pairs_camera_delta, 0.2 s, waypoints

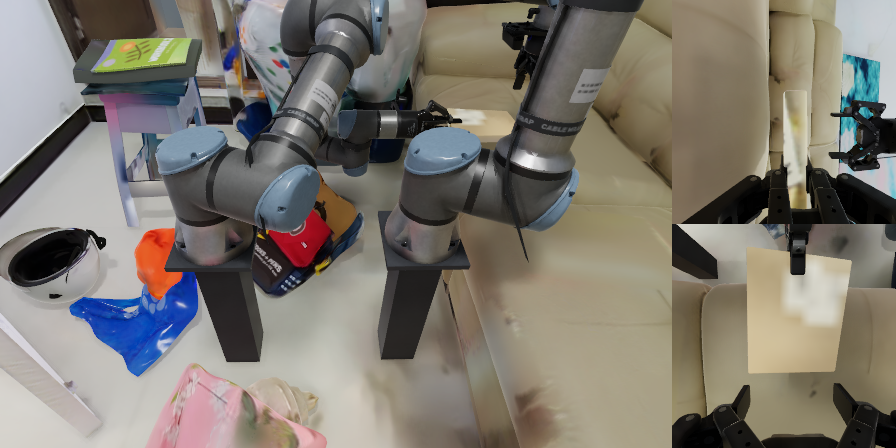R 482 -327 990, -2 72 69, -3 -69 72, 88. L 330 -272 1055, 100 0 4, 3 -73 -68, 20. Camera 589, 2 -73 -69

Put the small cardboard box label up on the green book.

R: position x=+1 y=-49 z=-46 rotation rx=+0.0 ry=+0.0 rz=+0.1 | L: position x=-76 y=-18 z=+4 rotation rx=+1.9 ry=-6.9 rz=-6.2 grip=-19
